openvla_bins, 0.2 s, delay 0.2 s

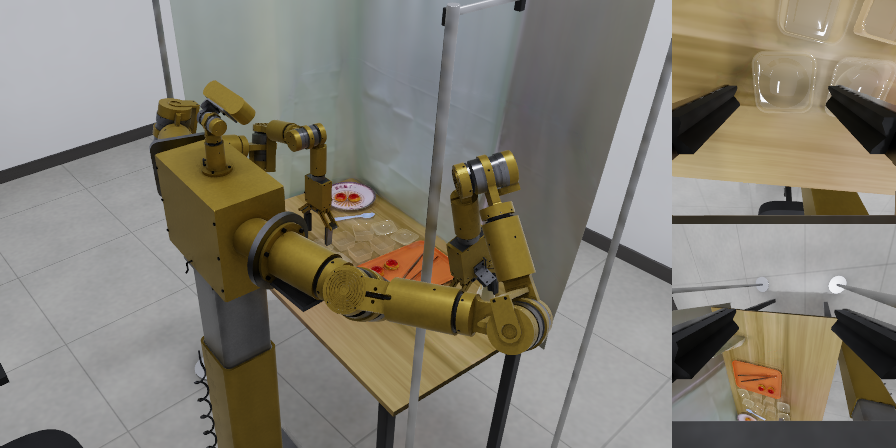R 305 181 1414, 22 69 69, -78 55 -31, 91. L -58 46 2111, -2 83 56, 68 42 -60, 85. Camera 1284, 0 -83 -56

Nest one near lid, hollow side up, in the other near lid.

128 128 128 128 128 128 255 129 140 136 128 128 128 241
